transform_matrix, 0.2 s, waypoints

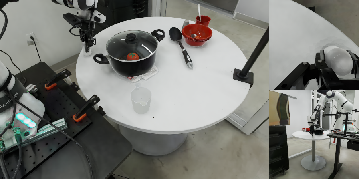R 414 283 37, -34 4 -94, 15 99 -1, 39. Camera 59 -467 582, 45 47 -76, 69 -72 -4
matrix: -0.930 0.153 -0.335 0.414 0.147 0.988 0.042 0.283 0.338 -0.011 -0.941 0.037; gripper: 0.039

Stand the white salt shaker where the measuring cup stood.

matrix: -0.926 0.160 -0.343 0.409 0.150 0.987 0.055 0.288 0.347 -0.001 -0.938 0.033; gripper: 0.000
